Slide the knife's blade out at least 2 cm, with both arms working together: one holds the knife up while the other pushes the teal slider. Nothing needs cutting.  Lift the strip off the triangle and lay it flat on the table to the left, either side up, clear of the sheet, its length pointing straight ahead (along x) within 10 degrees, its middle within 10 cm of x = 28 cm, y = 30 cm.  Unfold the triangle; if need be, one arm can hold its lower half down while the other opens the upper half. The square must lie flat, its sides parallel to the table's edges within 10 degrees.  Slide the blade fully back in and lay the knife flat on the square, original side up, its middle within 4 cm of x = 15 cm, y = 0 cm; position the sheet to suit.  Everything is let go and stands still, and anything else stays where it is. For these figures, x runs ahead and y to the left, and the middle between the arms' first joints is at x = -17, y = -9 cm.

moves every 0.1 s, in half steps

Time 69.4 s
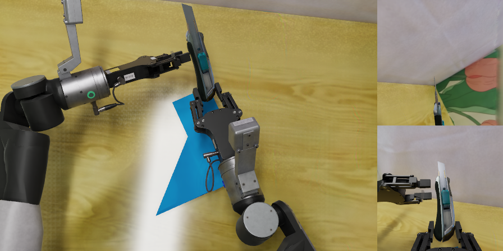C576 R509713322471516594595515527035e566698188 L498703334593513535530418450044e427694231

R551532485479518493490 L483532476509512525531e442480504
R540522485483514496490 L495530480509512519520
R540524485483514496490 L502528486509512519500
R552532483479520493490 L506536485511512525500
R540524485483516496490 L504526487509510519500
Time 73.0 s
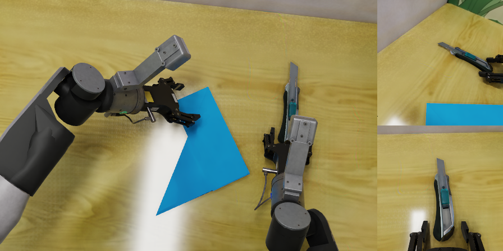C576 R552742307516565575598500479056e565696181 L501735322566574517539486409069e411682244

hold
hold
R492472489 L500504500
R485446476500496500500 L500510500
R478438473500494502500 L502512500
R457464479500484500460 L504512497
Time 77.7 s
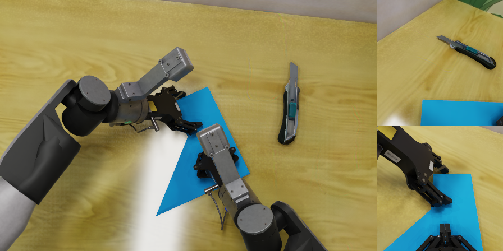C576 R508742302469567568591500541000e578695193 L502741320565574517540485410071e412684242

R503510494 L501478494487502494500
R503510496 L503472496483502492500
R503510494 L503464504485500492500
R503510494 L501460506485498490500
R503510494 L502458502482498488500
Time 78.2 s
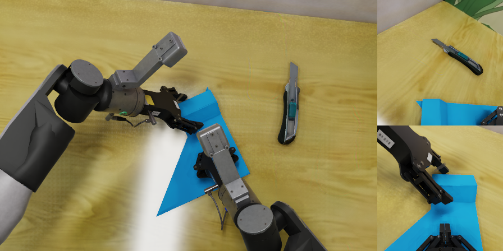C576 R508742302469567568591500541000e578695193 L502736317570571505538468413071e412682245

R503510494 L502458502480500488500
R503510494 L504458499481500490500
R503510494 L504458499481500490500
R503510494 L505476505489500491485
R503510494 L504496516499498496485
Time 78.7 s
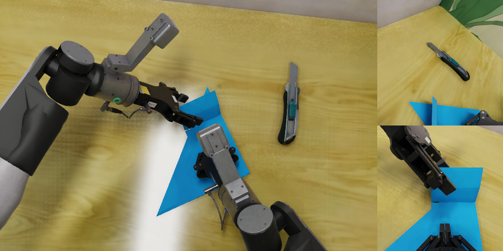C576 R508742302469567568591500541000e578695193 L502730317575566495536453420062e413680250

R503510494 L506504515502500498477
R503510494 L506506515502500498484
R503510494 L506506515502500498477
R503510494 L508506513500500498484
R503510494 L506500511502502498491
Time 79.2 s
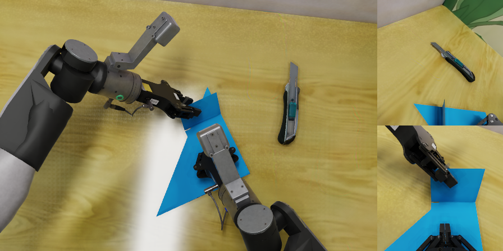C576 R508742302469567568591500541000e578695193 L503733319575566494536452420030e416681251

R503510494 L506498511502502500484
R503510494 L506500511502500500485
R503510494 L506500511502500498490
R503510494 L504500514502500498484
R503510494 L506500513502500498485
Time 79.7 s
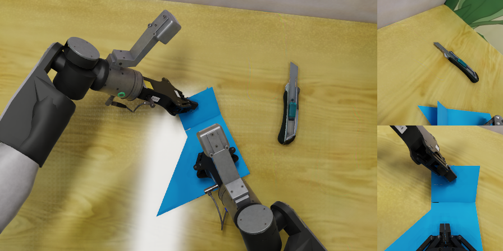C576 R508742302469567568591500541000e578695193 L504736321575566495536452420003e417681253

R503510494 L506498511502500498494
R503510494 L505492507
R503510494 L507488505
R503510496 L507488505
R503510496 L507488505
R503510494 L507488505
R501510494 L505488505
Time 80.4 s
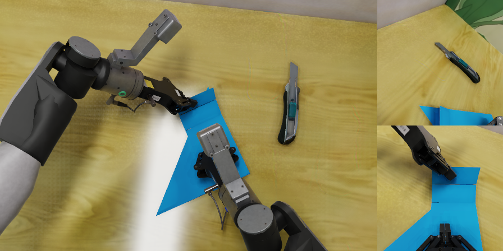C576 R508742302469567568591500541000e578695193 L504736322575566494536452420000e418681253

R501510494 L503492504
R501510494 L503494504
R501510494 L501496504
R501510494 L501496504
R501510494 L501496504
R501510494 L499498504
R501510494
R501510494
R501498490
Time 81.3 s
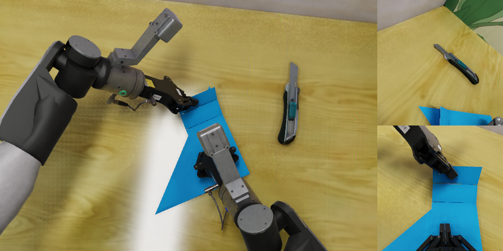C576 R508742302469567568591500541000e578695193 L504735322576565495535453419000e418680253

R498486488496498499500
R487484461496492499500
R479480444500486500500 L499506494
R477484449502488502500 L501508492
R479494448502488502500 L501506492
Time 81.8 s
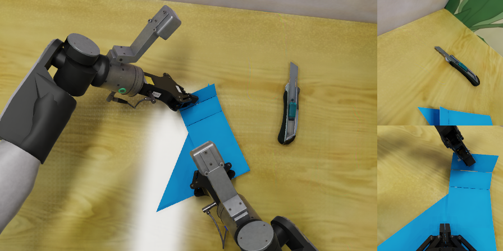C576 R505740292465569564587499549000e582693189 L504734323576565496536453419000e418680254

R474502441502486502500 L501506492
R479504450500490502500 L499504494
R486506474
R492510489502498502500
R496512497
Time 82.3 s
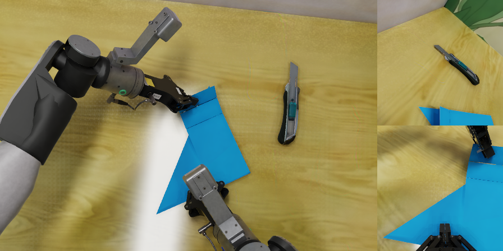C576 R502743284461568562585500553000e585691186 L504735322576565495535453419000e417681253

R498512498
R498510498 L503488492511500507500
R499510496 L508478483522500511500
R501510496 L509468479528502510500
R501510494 L508464481528502510500
